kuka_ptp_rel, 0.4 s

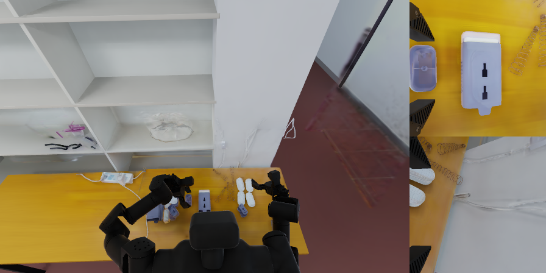R joints 3 -14 -21 -140 11 73 49, 488 -338 138, 80 23 -55, 28 -96 1, 108. L joints -47 47 -55 -117 -5 57 -76, 404 109 44, -2 -36 -93, -100 2 1, 87. Camera -107 20 1170, 68 -2 -73, -5 -100 -1

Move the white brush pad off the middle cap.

L: PTP_REL {A1 -11.40, A2 5.43, A3 -5.82, A4 -0.59, A5 -5.37, A6 -4.17, A7 -13.69}
L: GRIP(87.8)
